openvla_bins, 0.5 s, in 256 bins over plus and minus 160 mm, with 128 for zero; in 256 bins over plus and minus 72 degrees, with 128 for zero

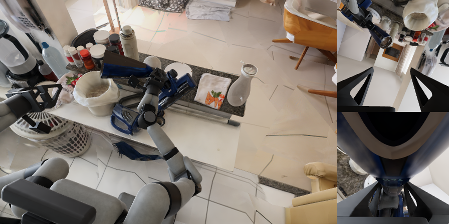R -58 -177 903, 9 -84 53, 42 -45 -79, 48. L -378 -74 622, 31 -55 78, -92 3 38, 89. Camera 999, 0 -53 -85

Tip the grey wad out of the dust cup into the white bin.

128 128 128 128 128 128 9 128 128 128 128 128 128 255
